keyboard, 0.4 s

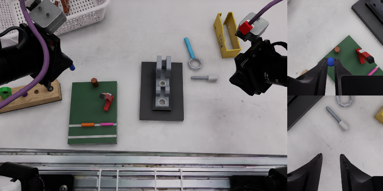R 219 539 259, -49 71 51, 72 -1 70, 26. L -173 478 269, 54 56 63, 77 -1 -64, 12. Camera 690, -1 93 36, 100 1 0

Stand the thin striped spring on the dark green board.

R> x1 L> a8 f45 q2 x7
